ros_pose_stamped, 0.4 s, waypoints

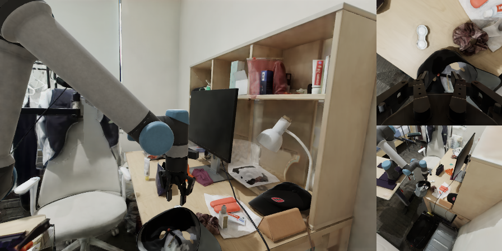R 520 27 116, 0 0 -100, 47 -88 0, 44. Camera 223 -483 451, 55 83 -14, 84 -55 3
pose: {position: {x: 0.5195, y: 0.0271, z: 0.1162}, orientation: {x: 0.970, y: 0.242, z: 0.001, w: 0.000}}
gripper: {position: 0.0442}

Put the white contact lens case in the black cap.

pose: {position: {x: 0.5560, y: 0.1023, z: 0.1138}, orientation: {x: 0.970, y: 0.242, z: -0.001, w: -0.001}}
gripper: {position: 0.0443}
